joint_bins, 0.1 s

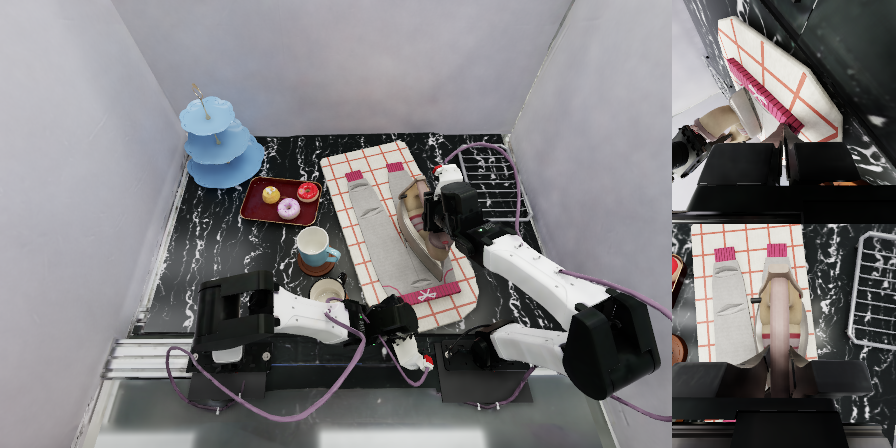R joints 23 71 42 -8 11 8, 332 -199 128, 80 12 -59, 16 -99 2, 26. L joints -84 104 52 4 -16 73, 120 -111 43, 34 -61 -71, -35 62 -70, 0. Camera -124 33 850, 51 2 -86, 0 -100 -3

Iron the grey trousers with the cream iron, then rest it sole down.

127 130 139 116 127 127 0 128 128 128 128 128 128 0
